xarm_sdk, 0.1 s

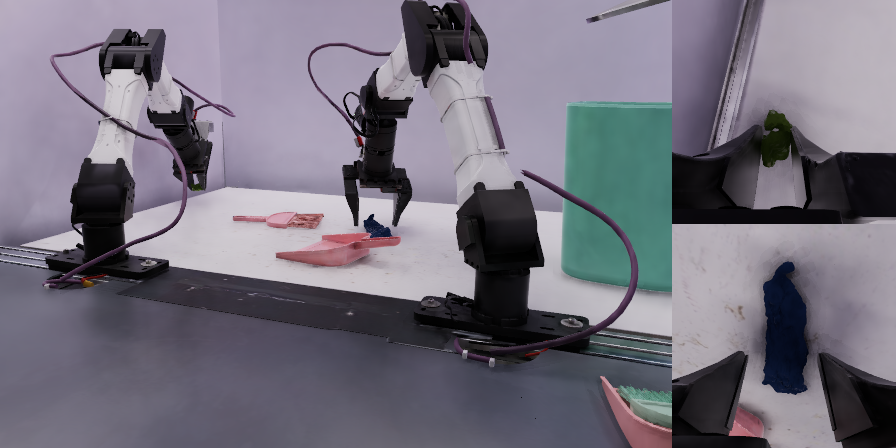R 389 -18 32, 33 17 -93, 43 -90 -2, 68. L 543 511 45, 73 17 -66, 25 -97 2, 26. Camera -676 -364 280, 90 37 -23, 38 -93 0
right.set_servo_cartesian([388.7, -17.6, 31.7, -178.9, -21.7, 25.0])
right.set_gripper_position(686)
left.set_servo_cartesian([543.2, 510.8, 44.6, 178.2, -48.8, 15.6])
left.set_gripper_position(258)

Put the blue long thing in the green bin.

right.set_servo_cartesian([388.2, -20.9, 19.3, -179.5, -21.2, 24.4])
right.set_gripper_position(690)
left.set_servo_cartesian([498.3, 451.4, 115.7, 178.6, -52.4, 7.5])
left.set_gripper_position(0)
